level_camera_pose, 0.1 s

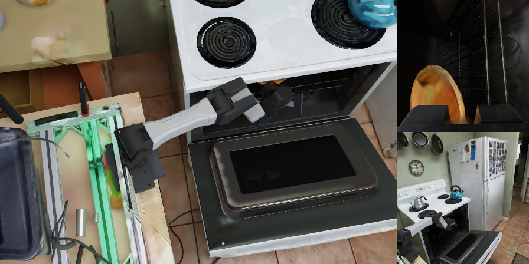R 266 1429 758, 36 44 82, 10 86 -51, 7. Camera 1173, 0 93 36, 100 0 0
R567857440536544582510586449007

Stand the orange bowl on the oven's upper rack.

R564864443537547580504585448000
